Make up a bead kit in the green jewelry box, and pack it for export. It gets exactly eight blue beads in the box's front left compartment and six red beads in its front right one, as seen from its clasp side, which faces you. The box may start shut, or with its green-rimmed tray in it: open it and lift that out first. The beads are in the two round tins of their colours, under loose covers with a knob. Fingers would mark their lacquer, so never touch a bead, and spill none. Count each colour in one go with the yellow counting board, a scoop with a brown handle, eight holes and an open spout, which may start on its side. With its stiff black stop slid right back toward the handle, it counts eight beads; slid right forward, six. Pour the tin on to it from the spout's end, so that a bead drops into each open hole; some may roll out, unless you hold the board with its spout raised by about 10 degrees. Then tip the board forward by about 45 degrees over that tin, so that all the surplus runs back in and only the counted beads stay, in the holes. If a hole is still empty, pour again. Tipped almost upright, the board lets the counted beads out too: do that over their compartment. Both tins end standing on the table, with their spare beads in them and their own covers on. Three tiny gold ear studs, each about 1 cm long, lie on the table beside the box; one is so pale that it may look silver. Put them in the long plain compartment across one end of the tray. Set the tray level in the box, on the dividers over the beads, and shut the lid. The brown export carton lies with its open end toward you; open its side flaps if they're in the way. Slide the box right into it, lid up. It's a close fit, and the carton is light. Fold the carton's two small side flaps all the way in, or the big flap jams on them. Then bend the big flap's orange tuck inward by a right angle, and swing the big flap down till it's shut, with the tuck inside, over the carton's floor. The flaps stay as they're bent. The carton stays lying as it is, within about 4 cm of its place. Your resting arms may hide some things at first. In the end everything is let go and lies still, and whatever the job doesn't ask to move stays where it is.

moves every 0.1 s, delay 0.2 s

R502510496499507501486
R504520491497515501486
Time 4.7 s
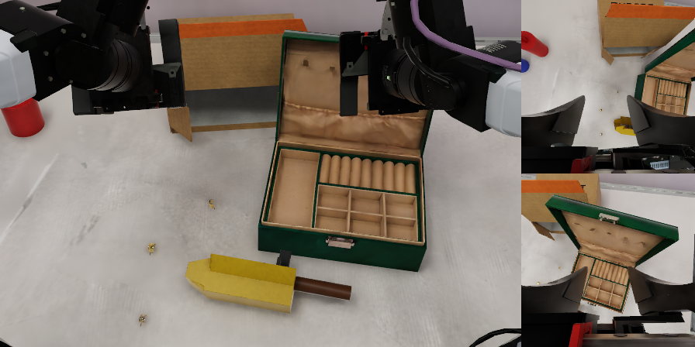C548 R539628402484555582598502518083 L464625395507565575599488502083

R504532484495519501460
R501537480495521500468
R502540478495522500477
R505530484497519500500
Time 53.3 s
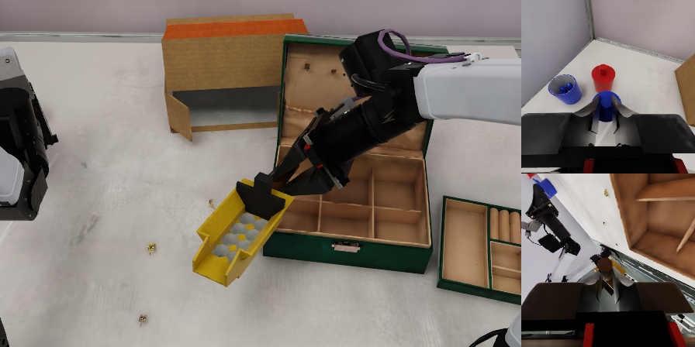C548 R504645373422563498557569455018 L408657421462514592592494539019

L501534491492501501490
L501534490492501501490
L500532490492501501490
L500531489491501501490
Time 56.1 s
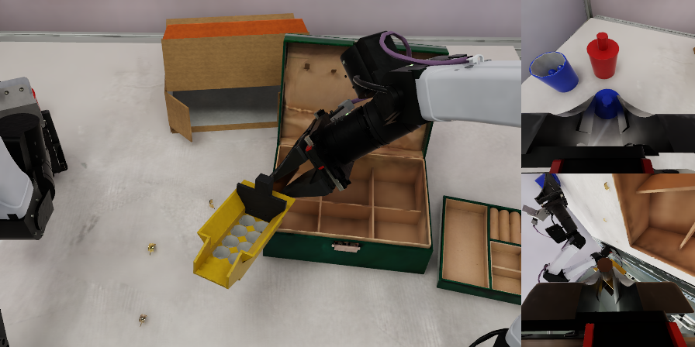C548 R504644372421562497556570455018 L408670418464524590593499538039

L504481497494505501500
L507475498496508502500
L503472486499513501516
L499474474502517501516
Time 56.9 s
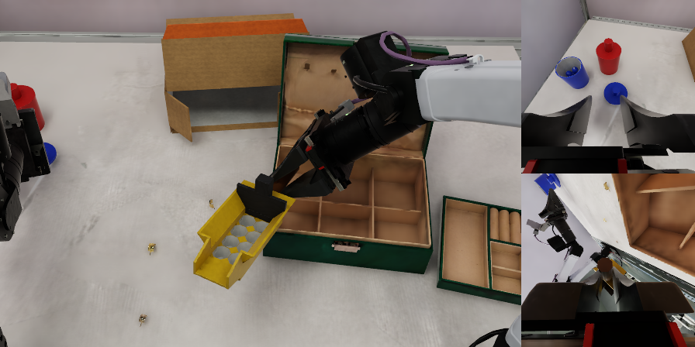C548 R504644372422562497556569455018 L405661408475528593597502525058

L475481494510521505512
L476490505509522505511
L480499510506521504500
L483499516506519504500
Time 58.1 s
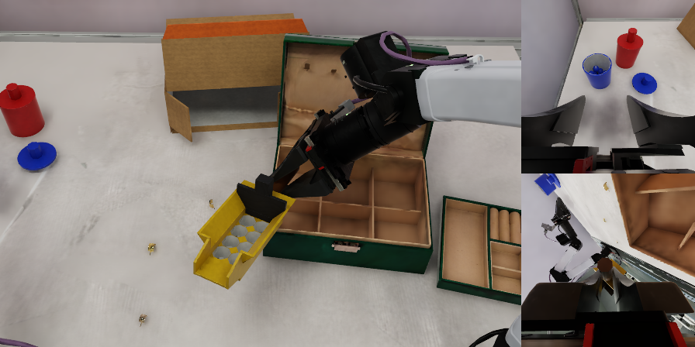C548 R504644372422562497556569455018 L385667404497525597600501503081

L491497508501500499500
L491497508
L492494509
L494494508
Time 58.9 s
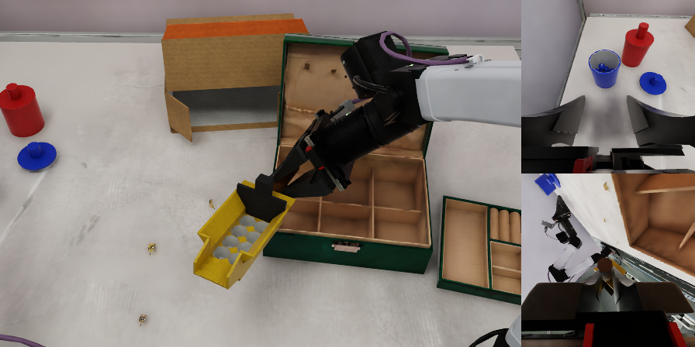C548 R504644372422562497556569455018 L382669405496526596600500504081

L498492506
L499495504
L500498502
hold
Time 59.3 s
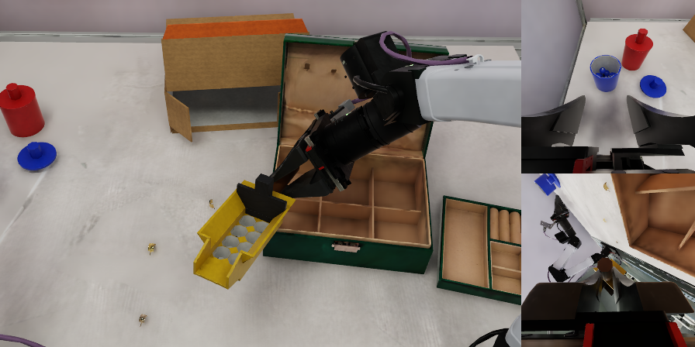C548 R504644372422562497556569455018 L381667407497524597600500503081

hold
hold
hold
hold
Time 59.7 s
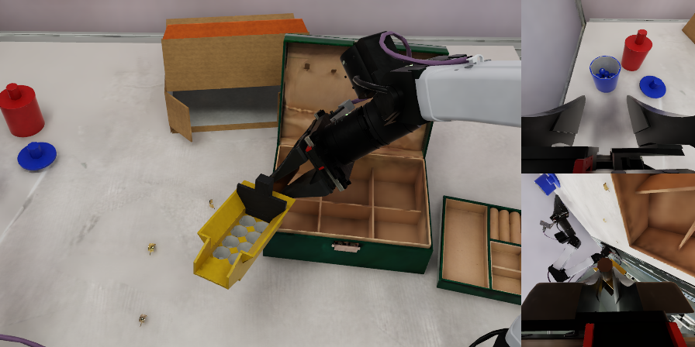C548 R504644372422562497556569455018 L381667407497524597600500503081

L496496504502498501500
L493494509503496502500
L493498513503496501500
L494504516502495500500
L498515517497496497500
L503523516493497495500
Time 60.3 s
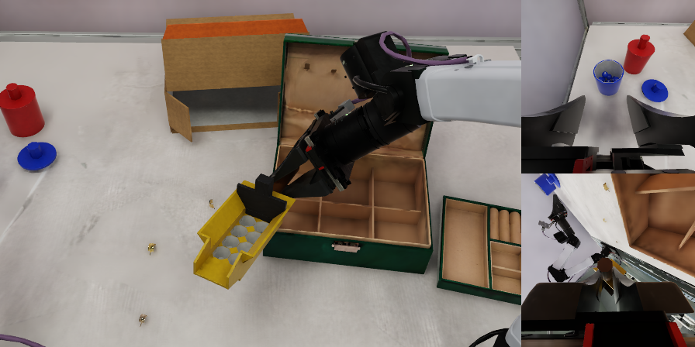C548 R504644372422562497556569455018 L379666409495522597600500505081

L503517520494497496500
L501515520495497497500
L501513513496497498500
L501511512497498499500
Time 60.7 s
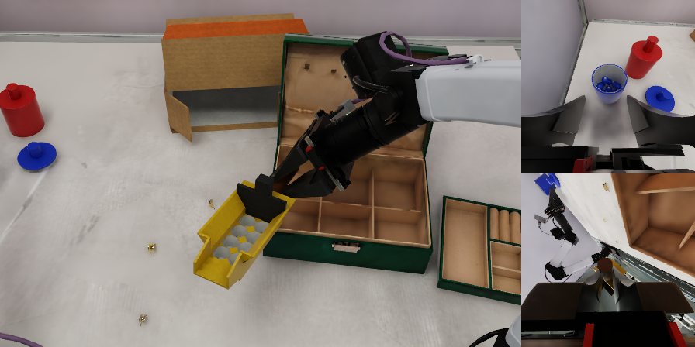C548 R504644372422562497556569455018 L380669415495525597600497506081

L501510510497498499500
L501508512
L501507510
L502503508500501502500
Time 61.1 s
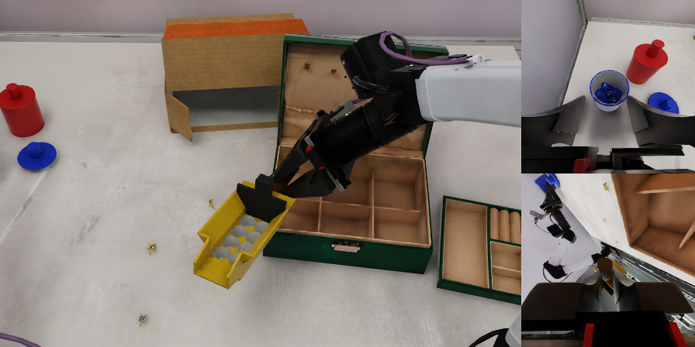C548 R504644372422562497556569455018 L380669419495526596600497506081

L503498508502502504500
L503499506502502503500
L504500505502502503500
L504501504501502503500
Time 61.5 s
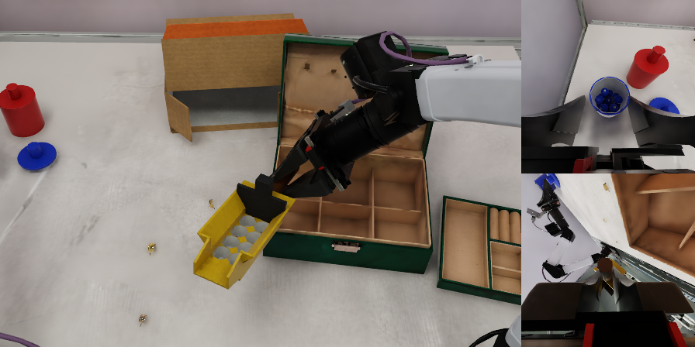C548 R504644372422562497556569455018 L379669421495526597600497506081

L504501503501502503500
L504501503501502503500
L504501503501502503500
L503501503501502503500
L502500502
L500499502
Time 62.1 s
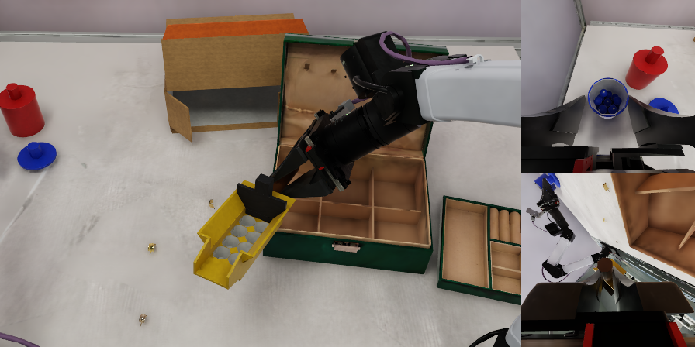C548 R504644372422562497556569455018 L380669422496525597600498504081

L499498501
L500498501
hold
hold
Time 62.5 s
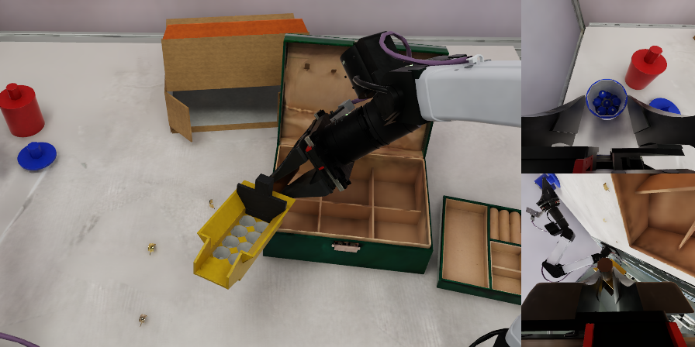C548 R504644372422562497556569455018 L380669423496524597600500504081

hold
L500500499500500499466
L500501499500500499466
L500501499500500499475
L499500499500499499489
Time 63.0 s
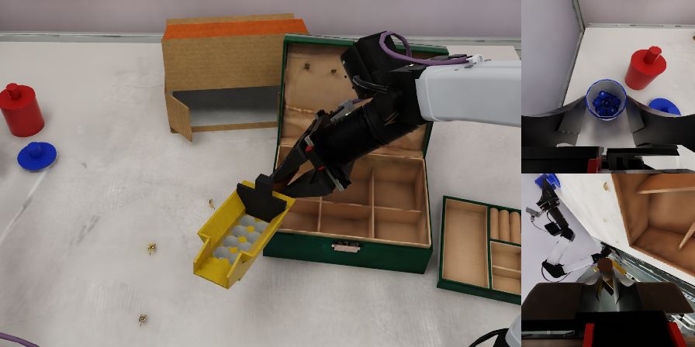C548 R504644373422562497556569455018 L380669423497524597600500503060

L499500499500499499488
L500500499500499499488
L499501499
L500500499
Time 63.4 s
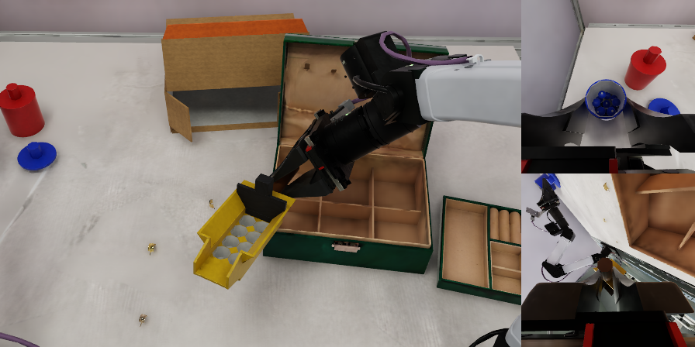C548 R504644373422562497556569455018 L380669423497524597600500503060

L500500499
L500500500
L500501498498500498490
L502501496495500497490
L502494496495500497490
L503487496495500497490
L506484493494501497490
L508481491494502498490
L515476483494504499490
L522473475493506500490
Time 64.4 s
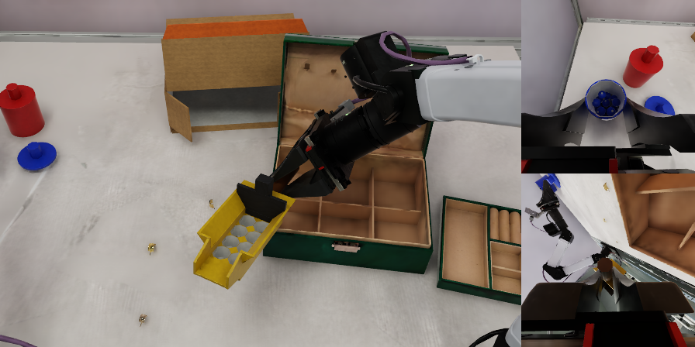C548 R504644373422562497556569455018 L382668421498529596600497503060

L527475470492507500490
L531479464491507500490
L532484462489506499490
L531491461488505499490
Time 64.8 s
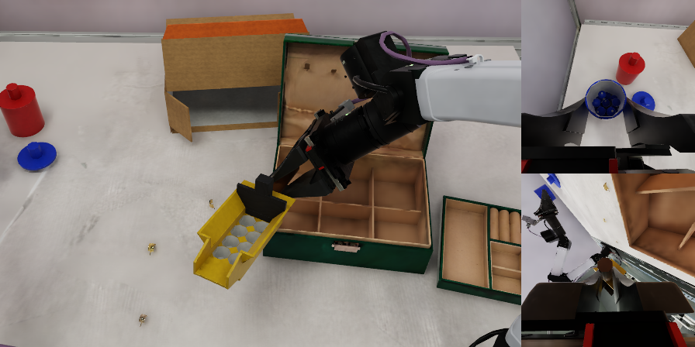C548 R504644373422562497556569455018 L386657415500533594600496501060

L531488457487504499490
L531486454487503500490
L533483450486503500490
L534481448486502500490
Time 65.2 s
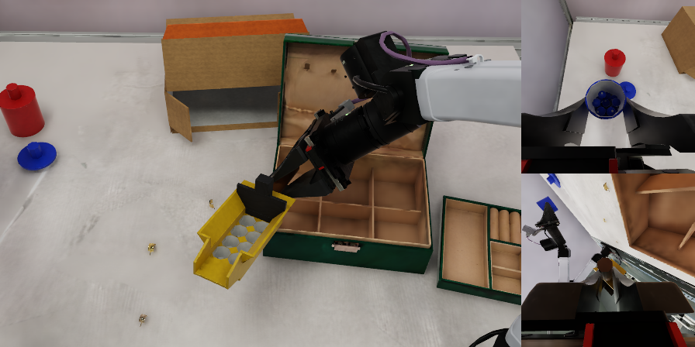C548 R504644373422562497556569455018 L393651406503539592600495499060

L534488450484502499490
L533494452483501497490
L527497459484501496490
L525493461486500496490
